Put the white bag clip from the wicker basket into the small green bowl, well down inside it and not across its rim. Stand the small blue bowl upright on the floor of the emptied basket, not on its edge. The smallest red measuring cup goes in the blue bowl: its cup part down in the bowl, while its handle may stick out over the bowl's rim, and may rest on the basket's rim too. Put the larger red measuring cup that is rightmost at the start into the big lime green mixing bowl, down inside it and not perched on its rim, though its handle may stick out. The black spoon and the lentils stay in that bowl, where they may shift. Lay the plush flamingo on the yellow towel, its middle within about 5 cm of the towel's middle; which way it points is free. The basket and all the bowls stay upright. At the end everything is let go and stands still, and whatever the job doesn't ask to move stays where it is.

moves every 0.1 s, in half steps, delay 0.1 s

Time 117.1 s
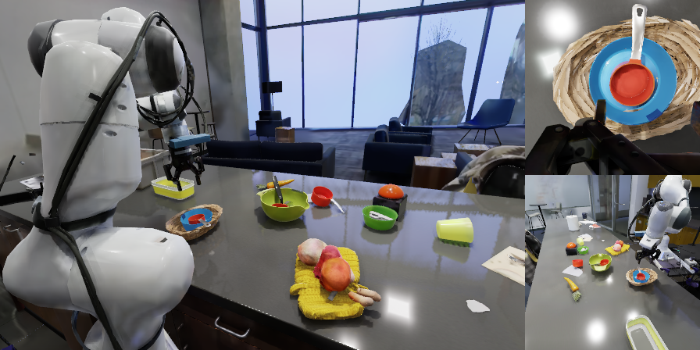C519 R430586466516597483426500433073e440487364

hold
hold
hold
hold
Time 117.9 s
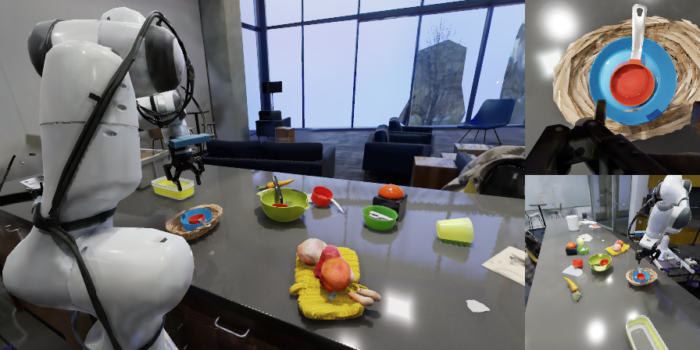C519 R430586466516597483426500433073e440487364

hold
hold
hold
hold
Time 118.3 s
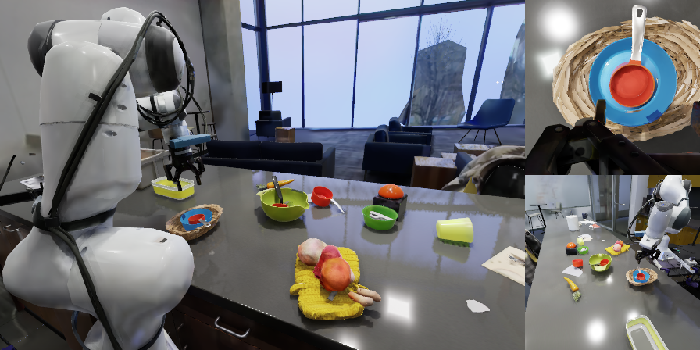C519 R430587466516597483426500433073e441487364

done
